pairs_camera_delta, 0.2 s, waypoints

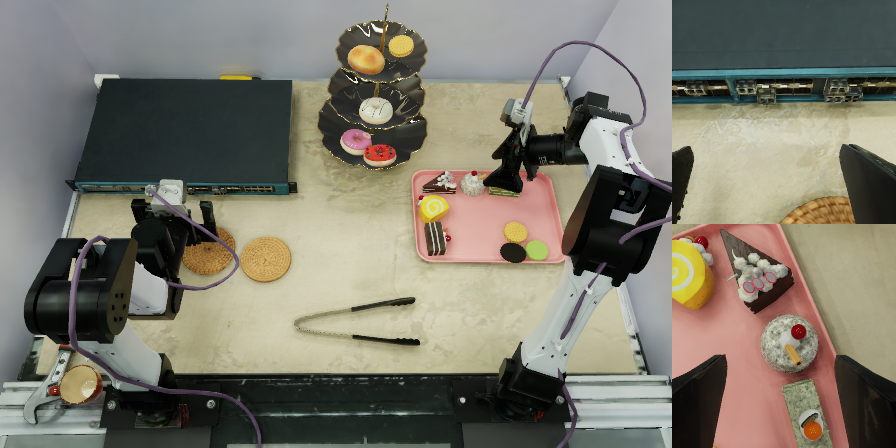R 317 -116 1037, -78 -2 62, 38 -81 45, 66. L -302 -30 1032, 0 -75 66, 100 3 4, 88. Camera 954, 1 -47 -88

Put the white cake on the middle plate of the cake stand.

R: position x=-15 y=+6 z=+25 rotation rx=+0.1 ry=+0.3 rz=-0.3 grip=-1 | L: position x=+0 y=+0 z=+0 rotation rx=+0.1 ry=+0.0 rz=+0.0
